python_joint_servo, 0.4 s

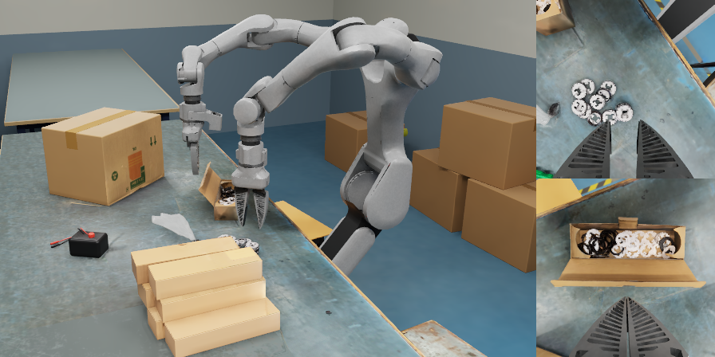R joints 24 -45 -129 -72 -1 47 60, 545 -287 125, 0 1 -100, 35 94 1, 0. L joints -34 28 139 -103 -34 16 -52, 481 128 100, 0 0 -100, -80 60 0, 45. Camera 993 1689 832, -32 -88 -34, -94 34 0
right.servo_j([0.417, -0.789, -2.243, -1.250, -0.016, 0.824, 1.055])
right.gripper.move(0.000)
left.servo_j([-0.602, 0.496, 2.426, -1.801, -0.589, 0.276, -0.904])
left.gripper.move(0.045)

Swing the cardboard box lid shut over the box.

right.servo_j([0.347, -0.761, -2.243, -1.241, -0.076, 0.777, 0.989])
